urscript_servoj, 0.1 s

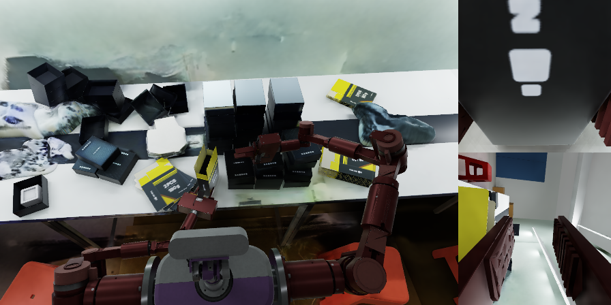R joints 10 62 -36 -73 38 -69 -37, 489 -105 317, -18 98 10, -9 -12 99, 26. L joints 57 71 -2 -106 38 67 -84, 484 42 43, 89 -33 -30, -35 -94 1, 58. Camera -121 -29 1202, 57 -4 -82, -7 -100 0
servoj([0.1820, 1.0795, -0.6339, -1.2748, 0.6571, -1.2060, -0.6521]) # right
rq_move(182) # right
servoj([0.9989, 1.2342, -0.0403, -1.8546, 0.6552, 1.1729, -1.4674]) # left
rq_move(93) # left

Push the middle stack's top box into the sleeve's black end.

servoj([1.0014, 1.2354, -0.0354, -1.8459, 0.6668, 1.1741, -1.4732]) # left
rq_move(92) # left
